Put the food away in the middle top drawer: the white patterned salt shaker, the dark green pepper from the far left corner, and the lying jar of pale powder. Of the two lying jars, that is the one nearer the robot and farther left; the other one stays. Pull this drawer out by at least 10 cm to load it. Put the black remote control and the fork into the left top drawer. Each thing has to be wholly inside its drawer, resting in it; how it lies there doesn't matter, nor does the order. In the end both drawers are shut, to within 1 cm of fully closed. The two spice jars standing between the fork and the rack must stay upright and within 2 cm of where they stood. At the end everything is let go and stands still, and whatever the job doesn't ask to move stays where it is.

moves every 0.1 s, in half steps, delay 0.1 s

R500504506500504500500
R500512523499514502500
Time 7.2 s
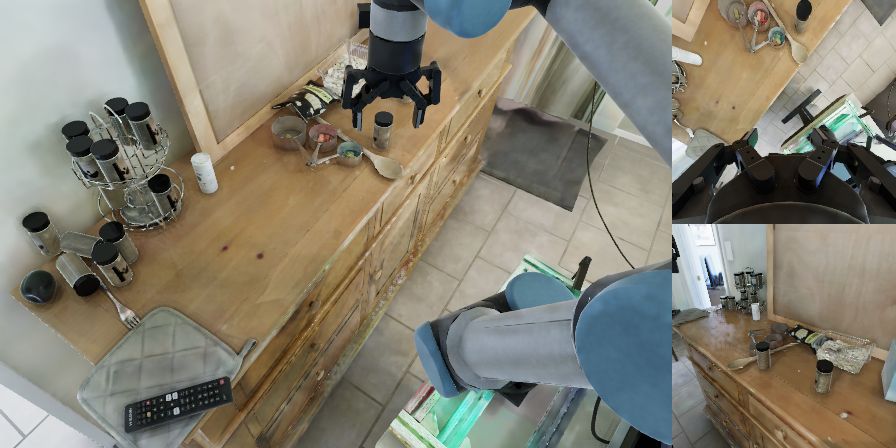C551 R522620394500600496600501509085

R502528547499528504500
R506548579498548507500
R514570610496568509500
R527592640493586514500
R543610662492604517500
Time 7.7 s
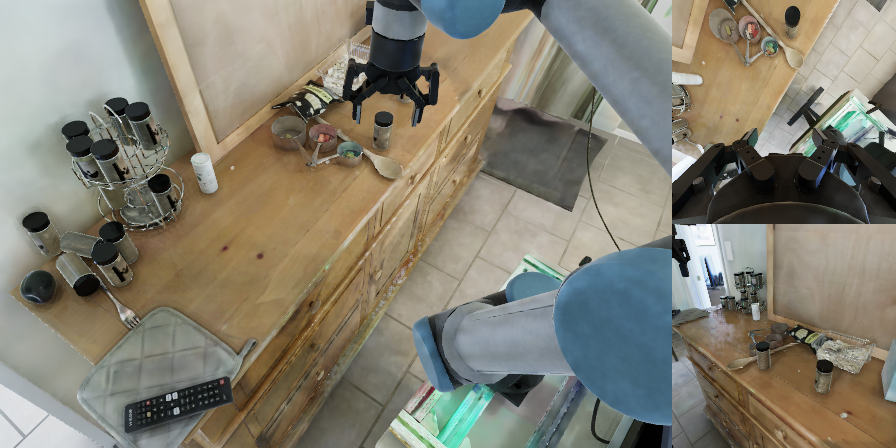C551 R522626405495600496599504487085

R564626680491618519500
R587640690489630521500
R613650692488638524500
R594620645489608520500
R611624638489610521500
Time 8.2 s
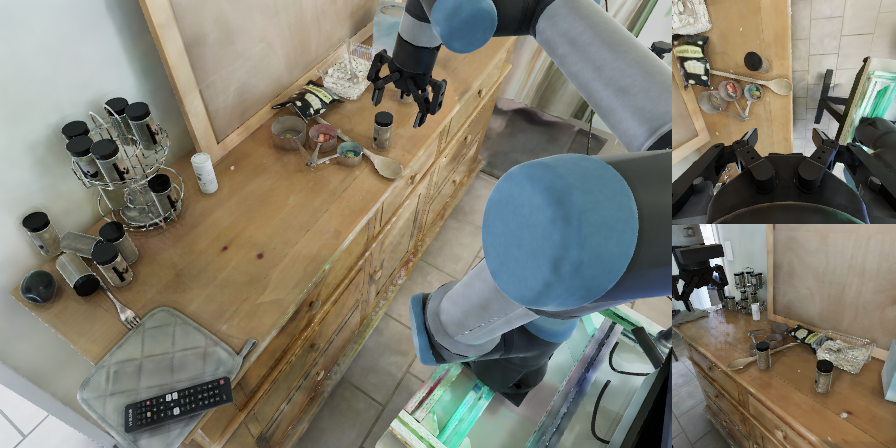C551 R532643430484599498576511435085

R628628632487614522500
R653638631486626526500
R671646624485634529500
R637614590488604524500
R642612574488602524500
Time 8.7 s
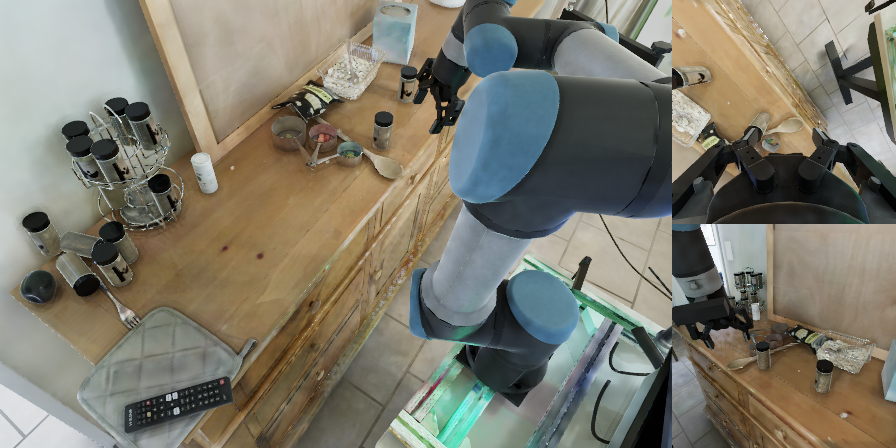C551 R554663453472596508516512402085

R640608560488598524500
R646608552488600526500
R644602543488596526500
R632592531490588525500
R608576519491572521500
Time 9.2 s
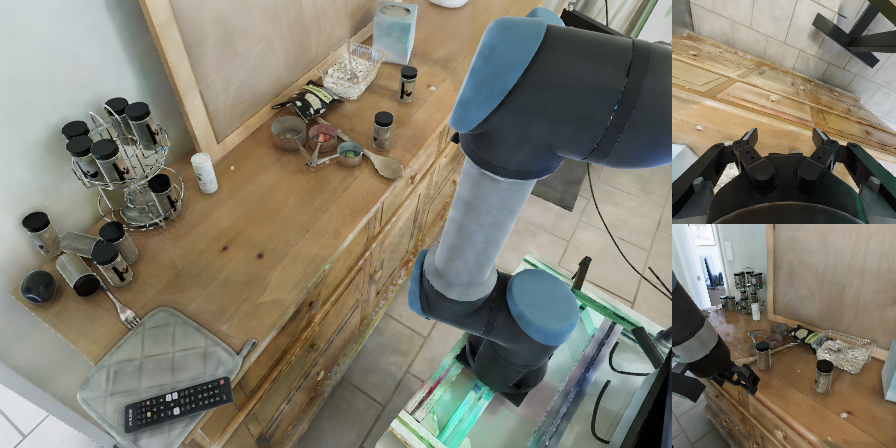C551 R575678462467592518465506406085

R579558510492552517500
R550538503495534512500
R529526499496520507500
R514516496497510505500
R505512497499506502500
